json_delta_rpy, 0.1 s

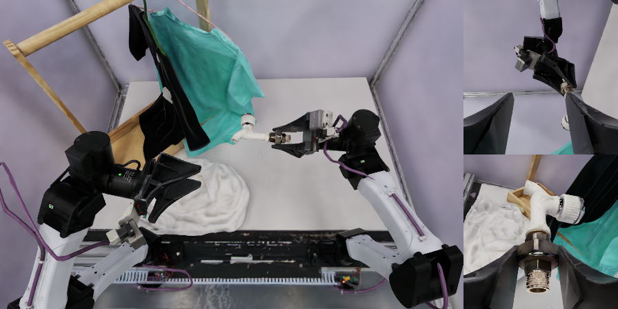R 232 -81 358, 10 99 3, 94 -10 32, 40. L 64 106 469, -18 -98 -10, -8 11 -99, 56. Camera -164 7 970, 49 4 -87, 1 -100 -4

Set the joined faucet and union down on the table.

{"right": {"position": {"x": 16.1, "y": -7.6, "z": -17.3}, "rotation": {"roll": -0.3, "pitch": 0.7, "yaw": -1.8}, "grip": 0.32}, "left": {"position": {"x": 0.5, "y": 0.0, "z": -0.1}}}
